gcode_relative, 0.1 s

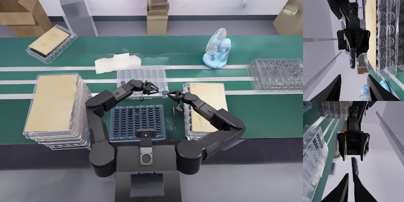R 456 -159 289, 30 95 0, -8 3 100, 8. L 484 -83 291, -28 -96 -1, 8 -1 -100, 38. Camera -145 -7 1360, 46 -3 -89, -4 -100 1

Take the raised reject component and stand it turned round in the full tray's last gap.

T1 G91 G1 X0.0 Y0.0 Z0.0 A0.0 B0.0 C0.0 S3.1
T2 G91 G1 X-1.8 Y-4.1 Z0.2 A-0.1 B-0.1 C-0.1 S38.0
